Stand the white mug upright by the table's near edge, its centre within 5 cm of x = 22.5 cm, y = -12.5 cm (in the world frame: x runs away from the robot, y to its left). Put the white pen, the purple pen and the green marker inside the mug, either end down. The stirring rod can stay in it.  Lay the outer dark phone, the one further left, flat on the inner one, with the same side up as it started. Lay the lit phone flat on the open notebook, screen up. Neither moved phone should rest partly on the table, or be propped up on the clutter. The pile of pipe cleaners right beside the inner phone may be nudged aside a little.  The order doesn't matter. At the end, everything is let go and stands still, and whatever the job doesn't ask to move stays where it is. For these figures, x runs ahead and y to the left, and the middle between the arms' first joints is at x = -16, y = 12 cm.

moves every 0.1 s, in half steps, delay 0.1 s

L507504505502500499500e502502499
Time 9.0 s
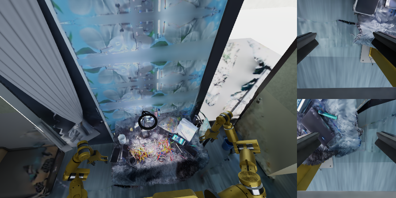C545 R621788393499600503600500508092e659737356 L385789348502600500599498514091e351743317

R501498504 L525514521505504493500e503512495
R501498504 L543524542511508489500e507522489
L559532558519510485500e511532481
L568538576525512483500e513542474
L567538588529516485500e514546469
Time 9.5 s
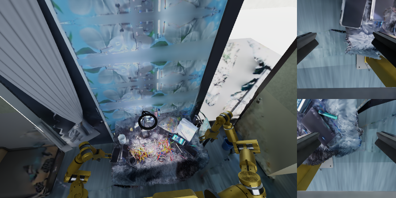C545 R621788393499600503600500509092e659737356 L394794360511599513599489506091e352747314

L563534598536518487500e516550462
L555526602539518492500e516552456
L542518595540520496500e515548455
L531508590542520502500e514546450
L516500579541516506500e514540453
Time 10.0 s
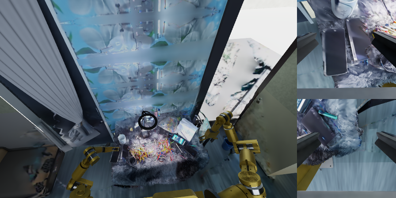C545 R621788393499600503600500509092e659737356 L408798390523586546597484481091e355759305

L511496563536516510500e512536454
L506494546529512510500e510528461
L505496532522510508500e508520468
L504498515512506503500e504514479
L501504502e503506490
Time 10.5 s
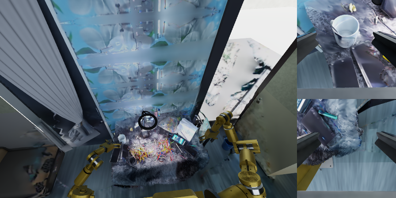C545 R621788393499600503600500509092e659737356 L410795404523571566594500466091e358766296

L502504499
hold
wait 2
L504508505
L506516511
L507520512
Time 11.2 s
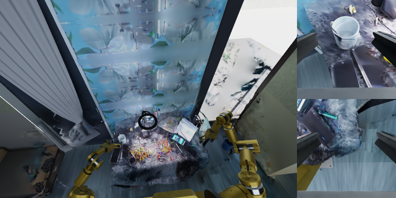C545 R621788393499600503600500509092e659737356 L410796406524570567594500466091e359767294

L507520512
L506522513
L507522515
L507522515
L507520515
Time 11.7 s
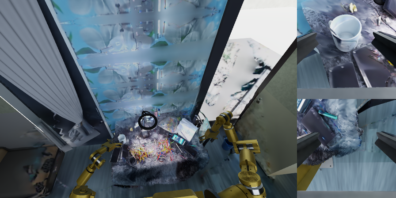C545 R621788393499600503600500509092e659737356 L412801409524571567594500466091e361768295

L506520513
L507520515
L508520517
L507520515
L507518515
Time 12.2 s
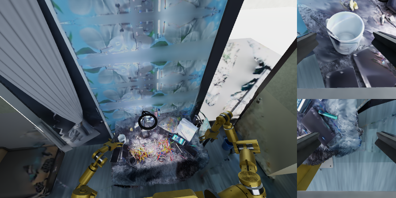C545 R621788393499600503600500509092e659737356 L413806413524571566594500466091e363769296

L508520517
L508518517
L508518517
L508518517
L508518517
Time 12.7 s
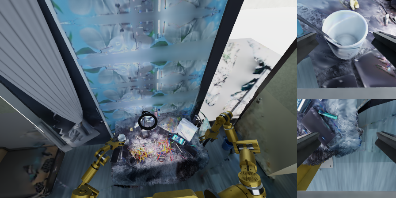C545 R621788393499600503600500509092e659737356 L415811418524571566594500466091e366770298

L507518515
L505518516
L506514513
L506512511
L504506505500500500493
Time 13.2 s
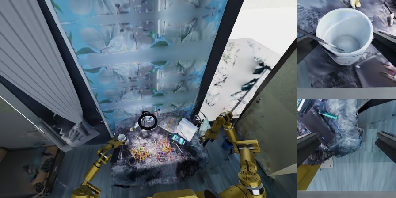C545 R621788393499600503600500509092e659737356 L416815422524571566594500466091e368771299

L500502500500500500493
L500500500500500500485
L500500500500500500485
L500500500500500500485
L500502500500500500485
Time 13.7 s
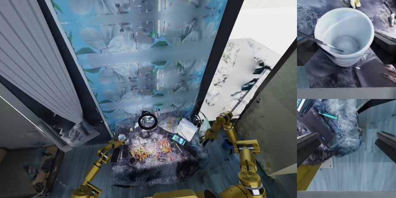C545 R621788393499600503600500509092e659737356 L416816422524571566594500466076e369771300

L500500500500500500493
L500500500500500500493
L500492500500500500493
L500484500
L501476502
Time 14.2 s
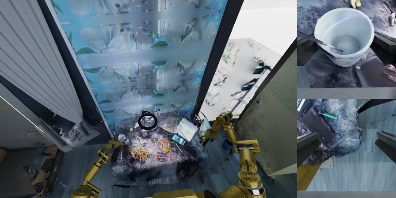C545 R621788393499600503600500509092e659737356 L416816422523571566594500466076e369770300

L500472503
L500472503
L500472503
L501472502
L500470503
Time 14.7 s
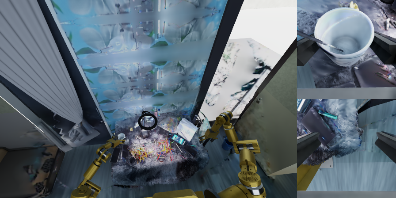C545 R621788393499600503600500509092e659737356 L417810422523572566594501466076e368769302

L500472503
L500472503
L500472503
L500472503
L500472503
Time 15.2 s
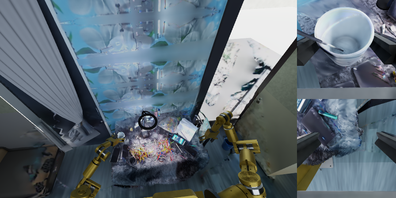C545 R621788393499600503600500509092e659737356 L416803422523572566594501466076e368767305

L500472503
L500472503
L500474503
L500484503
L500494503
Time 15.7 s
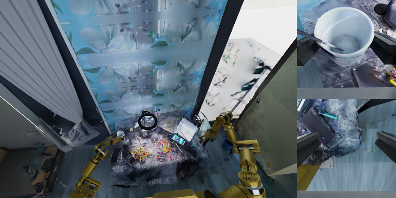C545 R621788393499600503600500509092e659737356 L416797422523571566594501466076e368765308

hold
hold
L513500500e505500506
L547504501498504497490e516498513
L594508500497510492490e531498526
L640508496497512490490e546496535
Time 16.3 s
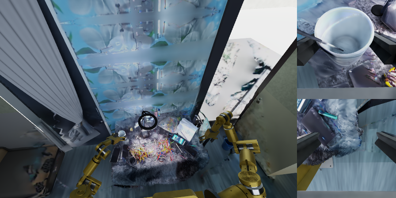C545 R621788393499600503600500509092e659737356 L423798422526572565593499464076e370764311

L681508487494516489490e562492546
L711504476493522488490e576486554
L729500464493524488490e585480555
L737496448495524491490e594470558
L743492430495524494490e605462555
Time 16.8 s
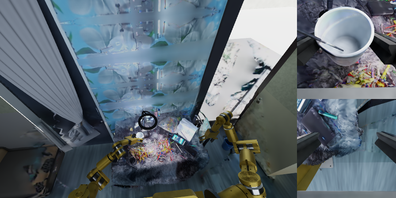C545 R621788393499600503600500509092e659737356 L473800416543572555586486451076e388761322

L736492415498526497490e612454552
L723488408500526500490e614446545
L702492404502524503490e615438536
L680492406507522505490e612434526
L649498411509518508490e606436515
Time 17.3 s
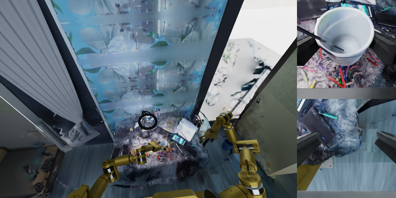C545 R621788393499600503600500509092e659737356 L530800393554572543574484435076e415749333

L624500422512516509490e599436506
L606498434513514507490e590438501
L582502448515510509490e579444494
L566498461513510507490e568452489
L550496470512508506490e553462489
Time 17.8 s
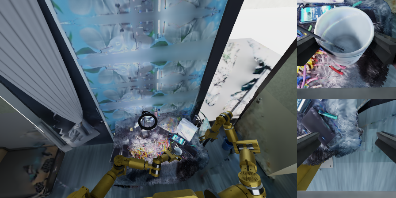C545 R621788393499600503600500509092e659737356 L557802375554572544567495426076e437734334

L535496483508504504490e538472490
L521496491507502502490e522484493
L508496497e509494498
hold
hold
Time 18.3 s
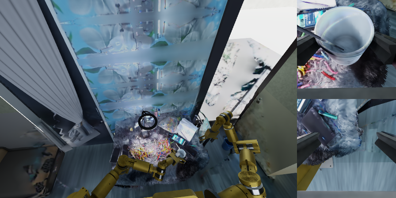C545 R621788393499600503600500509092e659737356 L563801372553571546565501424076e445729332

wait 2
L502510499
L500520500
L500526500
L500528500
L499530498
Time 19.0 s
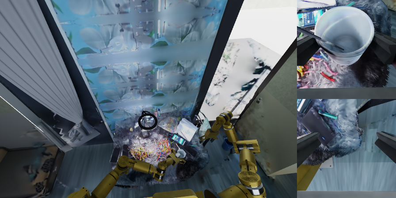C545 R621788393499600503600500509092e659737356 L564805373553571547565502424076e445731332

L499530498
L499530498
L499530498
L499526498
L500522497e502502499
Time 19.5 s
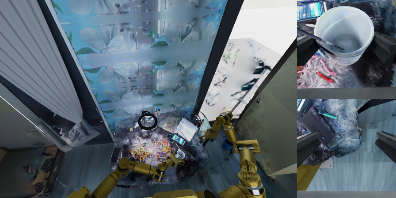C545 R621788393499600503600500509092e659737356 L564812373553571547565502424076e446734330

L500518497e500500500
L500514500
L500508500500500500516
L500504500498500501516
L500502500497500500513
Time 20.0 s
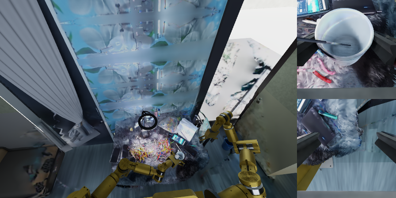C545 R621788393499600503600500509092e659737356 L564815373553571547565502424082e446735329

hold
hold
hold
hold
L495494494
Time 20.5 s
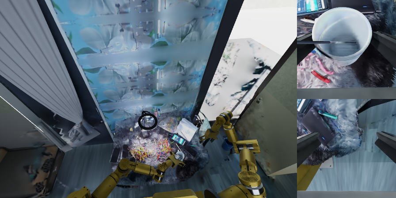C545 R621788393499600503600500509092e659737356 L564815372553571546565501424090e446735329

L490486490
L487484490
L487482493
L485480491
L487480490
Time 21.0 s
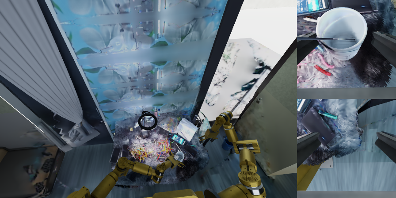C545 R621788393499600503600500509092e659737356 L561812370553571546565501424090e443734331

L487482490
L487482490
L486482488
L486482488
L487480490
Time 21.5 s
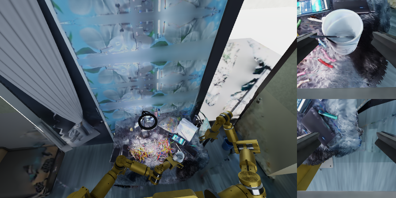C545 R621788393499600503600500509092e659737356 L558808366553571546565501424090e440733334

L487480490
L487482490
L487482490
L485482491
L486482488
